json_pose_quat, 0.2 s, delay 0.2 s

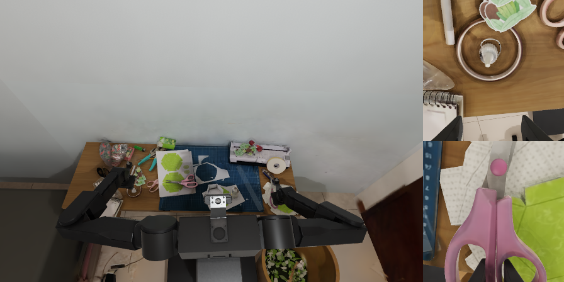R 278 -367 60, 12 3 -99, 16 -99 -1, 14. L 363 463 116, 1 0 -100, -17 -99 0, 46. Camera -197 48 1354, 57 -4 -82, -4 -100 2
{"right": {"position": [0.278, -0.367, 0.060], "rotation": [0.009, -0.995, -0.079, -0.062], "gripper": 0.014}, "left": {"position": [0.363, 0.463, 0.116], "rotation": [0.000, 0.996, -0.086, 0.003], "gripper": 0.046}}

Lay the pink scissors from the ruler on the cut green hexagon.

{"right": {"position": [0.255, -0.413, 0.055], "rotation": [0.004, -0.998, -0.010, -0.068], "gripper": 0.000}}
